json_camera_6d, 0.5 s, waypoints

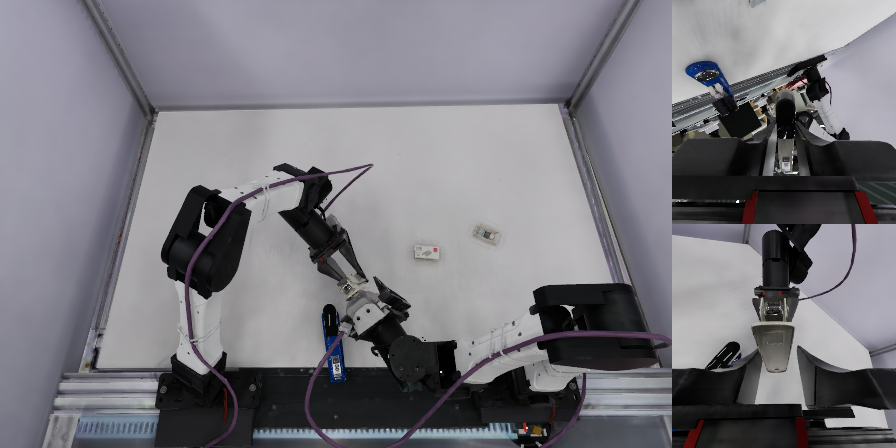R 55 126 870, -48 -71 51, 75 -63 -18, 55. L 36 105 910, 67 71 22, 75 -65 -14, 28. Camera 963, -3 -49 -87
{"right": {"position": [0.055, 0.126, 0.870], "rotation": [-0.455, -0.301, -0.838, 0.753, -0.633, -0.181], "gripper": 0.055}, "left": {"position": [0.036, 0.105, 0.910], "rotation": [-0.038, -0.258, 0.965, 0.745, -0.651, -0.145], "gripper": 0.028}}

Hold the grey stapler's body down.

{"right": {"position": [0.055, 0.133, 0.871], "rotation": [-0.463, -0.288, -0.838, 0.732, -0.658, -0.178], "gripper": 0.058}, "left": {"position": [0.035, 0.103, 0.909], "rotation": [-0.020, -0.277, 0.961, 0.739, -0.651, -0.172], "gripper": 0.000}}
